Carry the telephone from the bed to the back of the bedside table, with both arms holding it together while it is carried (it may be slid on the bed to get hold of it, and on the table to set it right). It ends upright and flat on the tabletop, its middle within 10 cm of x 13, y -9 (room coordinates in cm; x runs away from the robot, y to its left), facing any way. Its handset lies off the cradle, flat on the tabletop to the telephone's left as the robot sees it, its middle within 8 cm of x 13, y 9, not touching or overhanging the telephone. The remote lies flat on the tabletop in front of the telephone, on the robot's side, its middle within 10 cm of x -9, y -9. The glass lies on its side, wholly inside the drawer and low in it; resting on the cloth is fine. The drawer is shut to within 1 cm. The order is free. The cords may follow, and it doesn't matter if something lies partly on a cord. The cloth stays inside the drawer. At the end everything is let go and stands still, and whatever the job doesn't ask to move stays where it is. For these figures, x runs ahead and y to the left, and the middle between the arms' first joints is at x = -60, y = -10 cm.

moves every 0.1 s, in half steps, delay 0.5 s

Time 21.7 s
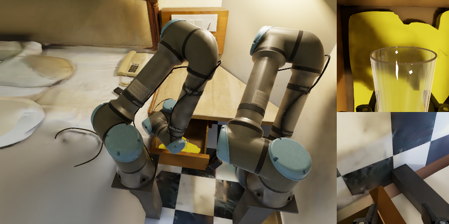C547 R530747376437572472481450415060 L493745412505600499516500599061

hold
hold
hold
L497488501
L497474501
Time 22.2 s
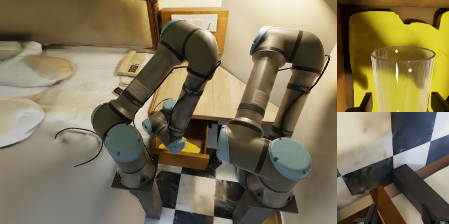C547 R530747376437572472481450415060 L493745412505600499515500599077

L494442504
L494422506
L491400507
L491396507
L489378509
L488366511
R502502511505500498500 L488352511
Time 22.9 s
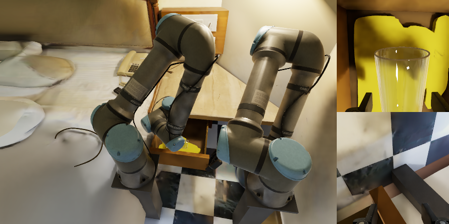C547 R530747376437572472481450415060 L492739413505600499515500599077

R505504523510500497500 L490352511
R507506536516502495500 L481354519501502498500
R507506541520502496500 L472358526501504498500
R508508556527502495500 L442378546501512496500
R511508567530502493500 L423398558499516496500
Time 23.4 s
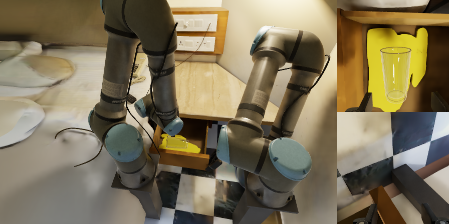C547 R530747376437572472481450415060 L489712414504600499515500599077

R514510581534504493500 L397438577499522496500
R515510586536506493500 L391466583499524497500
R515512590538508494500 L381490586501528498500
R515510590536508493500 L381496586500528500500
R515512590534510495500 L381498586502530501500
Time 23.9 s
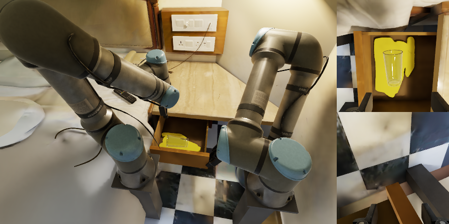C547 R532749385440578484478464409060 L481681420505600499519500598077

R515510590534510495500 L381498588501530503500
R512512589528520499500 L379498587503532503500
R510510588524526504500 L379498587504532506500
R508510581518532508500 L385504583504532508506
R507508577516530510500 L390508579504530508506
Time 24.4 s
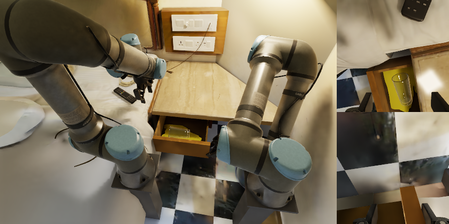C547 R535751405444582510472492404060 L455675439507600497539500592077

R507508566514526509500 L421536557502520505506
R504506561516522510500 L449558537503512503500
R503506546514516509500 L482560515
R501504539512512508500 L492544506
R501502528507508505500 L500520500
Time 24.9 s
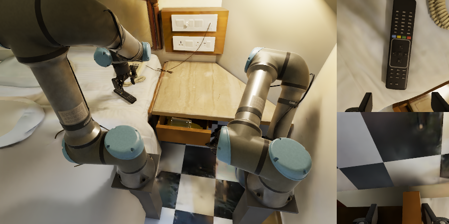C547 R538753423447578533458510410060 L431675457503600499559499581078

R502502524507508505500 L500508500
R500502519505506504500
R500502517507506505500
R502500513
R500500506
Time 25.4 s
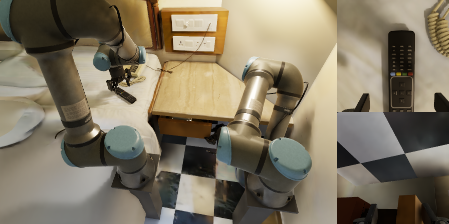C547 R539755436449569550442515420060 L420685466500600500567500574084

hold
hold
hold
L499506502
L498514506
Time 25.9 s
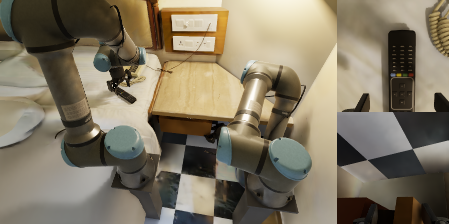C547 R539756440449566555438517423060 L420686466500600500567500574084

L498524506
L497526503
L499526502
L498526499
L500526500
L501522498
L501514498
L501506498
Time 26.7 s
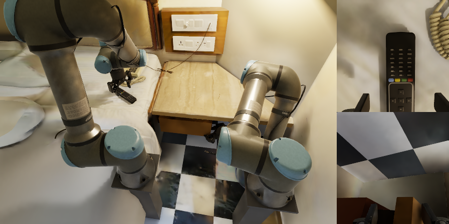C547 R539756440449566556438517423060 L419689467500600500567500574084

hold
hold
L500502500498500499460
L500502500498500499460
L500502500500500500460
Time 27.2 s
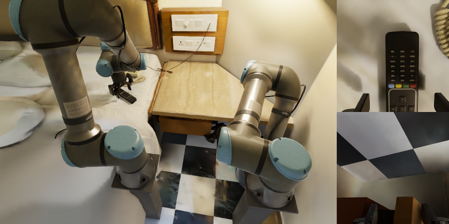C547 R539756440449566556438517423060 L419693467500600500567500574084

L498500499500500500460
L498500499500500500460
L500498500500500500460
L500500500500500500460
L500500500500500500460
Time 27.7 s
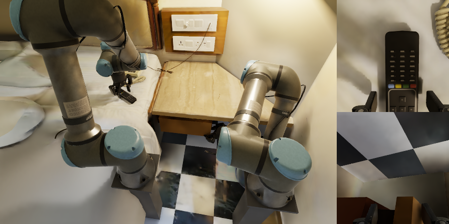C547 R539756440449566556438517423060 L419694467500600500567500574059

hold
hold
hold
hold
L500488500
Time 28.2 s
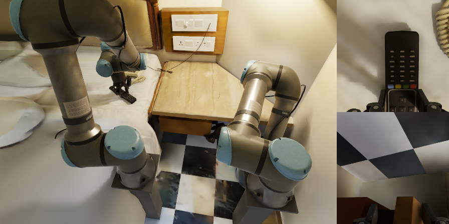C547 R539756440449566556438517423060 L419694466500600500567500574042

L500474500
L502440501
L504416501500502500490
L542418495502530501490
L577438491502558501490
L607476484500580500490
L607496484500580500490
L610512483500582500490
L609510485500580500490
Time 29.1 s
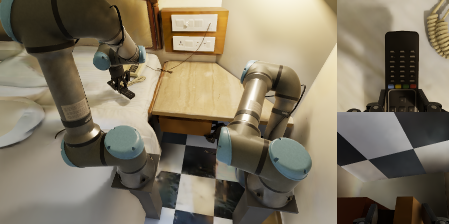C547 R539756440449566556438517423060 L420683466500600499568500573042

L609512485500582500490
L609512485500582500490
L609510485500582500490
L610510483500580500490
L610512483500580500490
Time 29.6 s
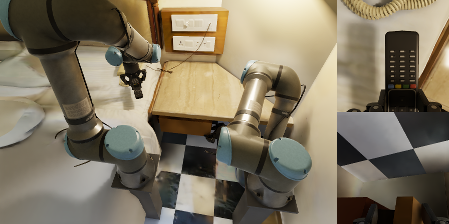C547 R539756440449566556438517423060 L443678463500600500598500522042

L608512482500582500490
L607512484500582500490
L607512484500582500490
L609514485500580500490
L611512485500582500490
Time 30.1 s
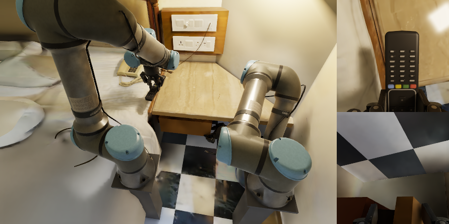C547 R539756440449566556438517423060 L468681460500600500591500458042

L613514486500582500490
L615516485500582500490
L620536482500574500490
L625550482500568500490
L605568483500540500490
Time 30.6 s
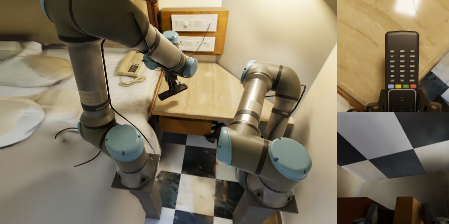C547 R539756440449566556438517423060 L493683456500600500546500411042

L580572488500518500490
L548558491
L534540495
L516516497
L507508498
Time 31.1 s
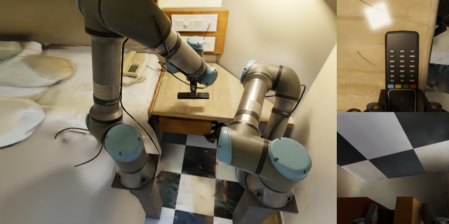C547 R539756440449566556438517423060 L520691453500600499488499401042

hold
hold
L500508500
L500516500
L500526500
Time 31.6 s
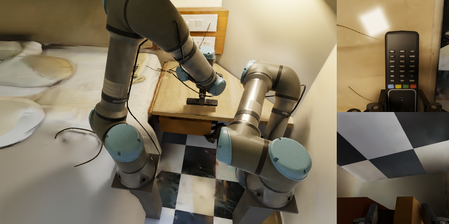C547 R539756440449566556438517423060 L530701451500600499484499401042

L498530499
L498528499
L499524497
L499518497
L499516497
L498510499
L498506499
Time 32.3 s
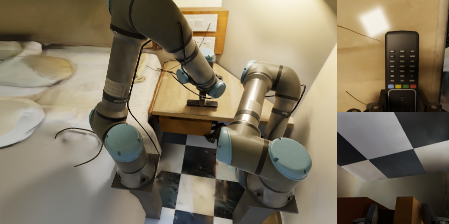C547 R539756440449566556438517423060 L530705451500600500484500401042

hold
hold
L498502499500500500524
L498500499500500500524
L498500499500500500524
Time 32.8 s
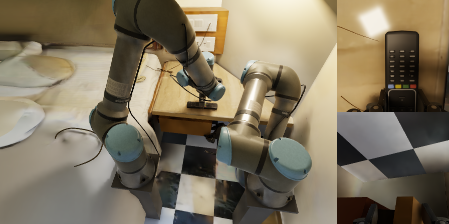C547 R539756440449566556438517423060 L530708451500600500484500401042

L498500499500500500518
L498500499500500500506
hold
hold
hold
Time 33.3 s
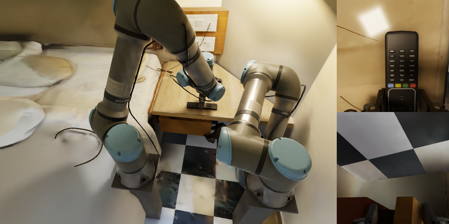C547 R539756440449566556438517423060 L530708451500600500484500401053

R507504492492502497500 L502484501
R516508484487504495500 L502472501
R533516473481510489500 L497440503
R545520469479512482500 L492418506
R541512449472510482500 L459410528
R530500432469504487500 L427420545
R508474397460494495500 L392436567
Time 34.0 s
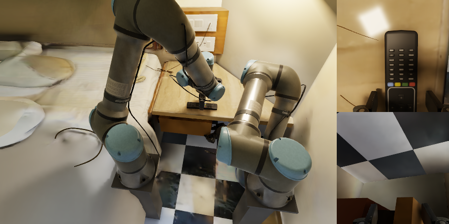C547 R540756439450568554437516424060 L530707451500600500484500401065

R497456379453488496500 L382442571
R490410393461482497500 L374450577
R494380426474482495500 L376450578
R497352465493480495500 L375452580503502497500
R498350487501480496500 L373454579504502495500
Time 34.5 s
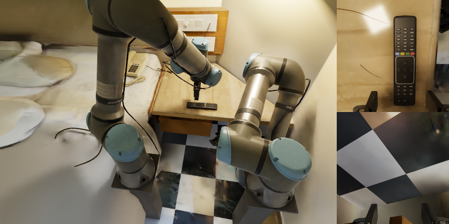C547 R547758428461582541434507425060 L521690457500600499484500401065

R500346500507480498500 L371458578505504491489
R500344500507480498500 L371462578506504489489
R491348514504492501500 L373468581510508484480
R484350528499502502500 L373472581512508483490
R465376566488532511500 L370476582514510479480
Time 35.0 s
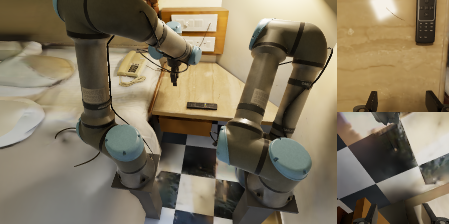C547 R546737410461590517444491418060 L495680472501600500484500401065

R451394593479554518500 L371476580514510479489
R436420613471572524500 L370476582514510477478
R434424617470574526500 L371476580514510477488
R429434619470576526500 L370478582514510477478
R427440621470576526500 L371480580514510479488
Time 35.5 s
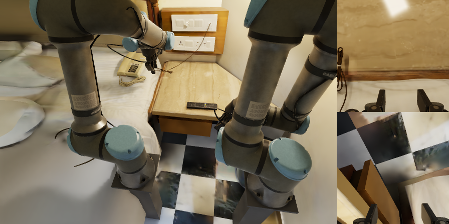C547 R544699414459590516450493414060 L462670492512599507479510403045

R418452620468576525494 L374490588513508481481
R414460621468576525494 L377500593510508482491
R406472620469574523488 L391524602506506487489
R404478619471572524494 L400542607505504491500
R398490617471570522487 L423556600
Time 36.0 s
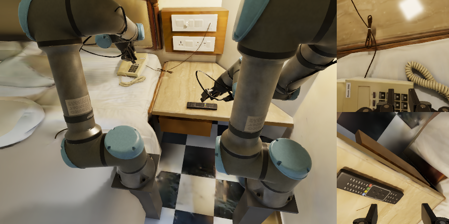C547 R530680440453586522417466457060 L432664511531594517475525407017

R397498615473570522493 L435556590
R393506613474568521485 L461542563
R394510611473566522491 L473530541
R392512611473564522484 L490514516
R392514611471564522491 L495508507
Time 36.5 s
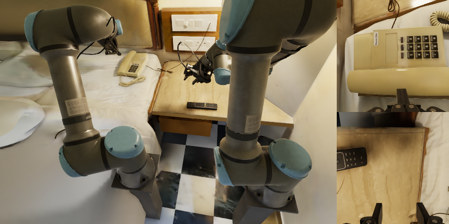C547 R510672468452583530418446519048 L406668534541588521473534410000

R392514611472566520484
R392514611472566520491
R393514609474566521484 L500504500
R395516608474564521491 L500504500
R409514593477556517487
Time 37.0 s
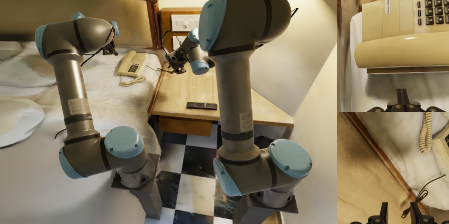C547 R488672491456582537448443563032 L399674546542588522473535410000

R422514579480548514495
R443512554485534512493
R456512542489526509500
R478510520492512504500
R491510507496506501500
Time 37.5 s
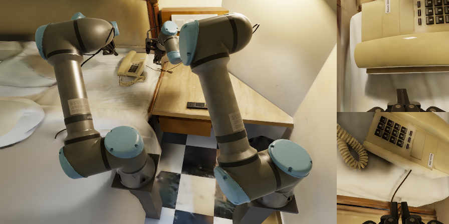C547 R461673520463583542503456590007 L399675546542588522474535410000

R501508498
R500506500
R500506500
R501508498
R501506498
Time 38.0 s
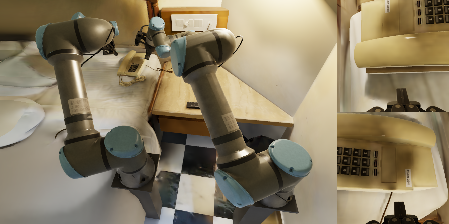C547 R450674531466584542527466590000 L399675546542588521474535410000

R501504498
hold
hold
R496510501 L506510496
R492520499 L509520493
R489532501 L511534493
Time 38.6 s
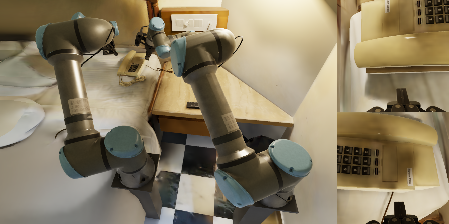C547 R450675531467585541527466590000 L399675546542588521474535410000

R491536501 L512536496
R493542502 L511544498
R493542502 L510546497
R490536503 L509542499
R490532503 L510538497
R490524503 L511530498
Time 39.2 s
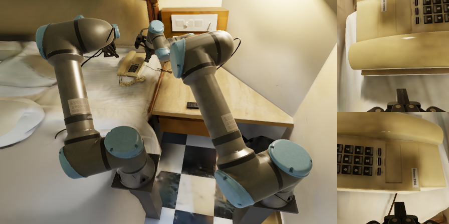C547 R449679531467585541527467590000 L400679545542588522474535410000

R492522504 L511526498
R493510502 L509514499
R497504501 L504508499
hold
hold
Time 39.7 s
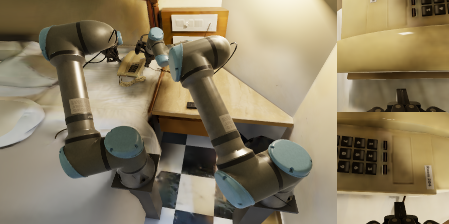C547 R447688531467585541527467590000 L401688544542588522474535410000

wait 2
R497498501 L504500499
R496498501 L507500498
R493498502 L508500496
R492504499 L507496498
R491504501 L506494500
R491504501 L508494501
R493502502 L507494498499500502500
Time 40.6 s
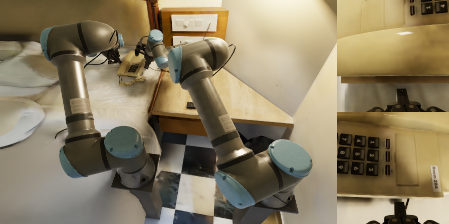C547 R446690531467585541527466590000 L403691544542588521474534410000

R494504500 L507494498
R496504499 L504494499
R496504499 L504496501
R497504497 L504496501
R497504497 L504496501
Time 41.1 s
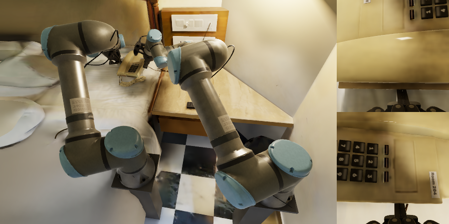C547 R445690532467585542527466590000 L404691543542588521474534410000

R497502497 L504496501
R497502497 L504496501
R497504497 L504496501
R497504497 L504496501
R497502497 L504496501
R497502497 L504496501
R497502497 L504496501
R497504497 L504496501
R497504497 L504496501
R495502496 L506496500
R494502498 L506496500
R494504498 L508496501
R492504497 L509496499
R492492497 L509484499
R492482497 L509474499
R492464497 L510458501
R492446497 L509448503
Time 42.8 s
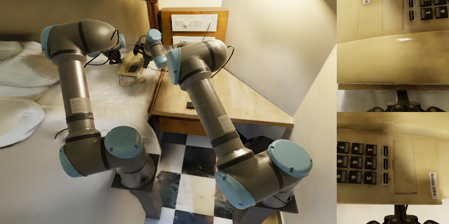C547 R445690532467585542527466590000 L404691543541589521473534410000

R492444499 L509448503
R492454499 L508458501
R492472497 L508474501
R492480499 L508484503
R490488499 L509492503
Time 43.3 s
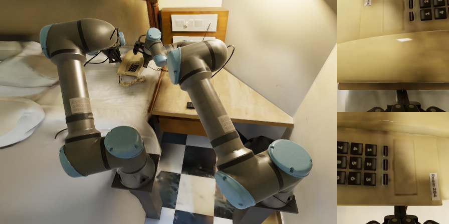C547 R445688532467585541527467590000 L405687543541589521473533410000

R490490499 L509494503
R492492497 L508496501
R491492497 L508496501
R491492497 L508496501
R491492497 L508496501
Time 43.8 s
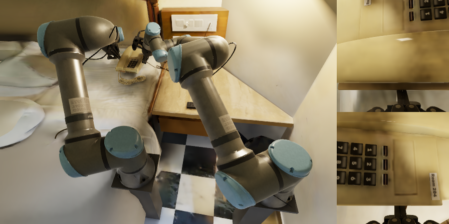C547 R445682532467585541527467590000 L405681543541589521473533410000

R491492497 L508496501
R491492497 L508496501
R492492497 L508496501
R492492497 L508496501
R491492497 L508496501
R504490495 L522494499
R516490491 L533494497
R550488483 L568492487
R573486479 L591490483
R600484473 L617488475
R607482473 L623486475
R614482471 L630488473
R612484471 L630488473
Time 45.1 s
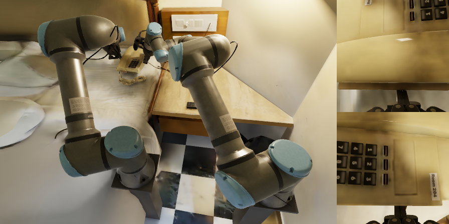C547 R448682531468585541527467590000 L408681542541589521474533410000

R612486469 L630490473
R612486469 L630490473
R612488471 L630492473
R612492471 L631494471
R609498472 L626498472
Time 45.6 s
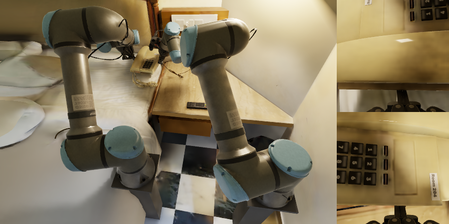C547 R473680526468585541527467590000 L432680536541589521474533410000

R607500471 L624500473
R603504472 L621506474
R603506472 L619508473
R600512473 L617514473501504498500
R600516473 L617516473
